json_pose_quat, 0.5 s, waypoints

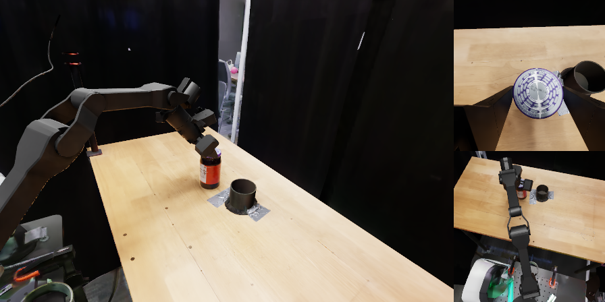R 547 242 134, 63 -3 -77, -1 -100 3, 62. Camera 247 -324 474, 48 74 -47, 86 -51 6
{"arm": {"position": [0.547, 0.242, 0.134], "rotation": [0.015, 0.942, -0.002, 0.336], "gripper": 0.062}}

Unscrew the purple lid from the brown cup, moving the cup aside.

{"arm": {"position": [0.550, 0.242, 0.121], "rotation": [0.014, 0.941, -0.002, 0.338], "gripper": 0.051}}
